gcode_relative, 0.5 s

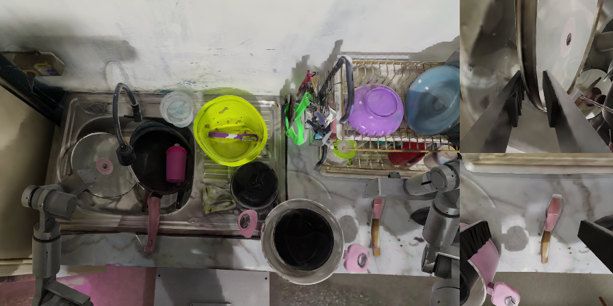R 424 -524 294, 3 2 -100, -1 -100 -3, 96. L 456 416 143, 25 -6 -97, 54 -82 19, 18. Camera 253 -77 1362, 26 1 -96, 2 -100 0

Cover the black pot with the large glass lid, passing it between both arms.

T2 G91 G1 X16.4 Y-6.5 Z55.8 A2.6 B0.7 C-14.5 S0.0
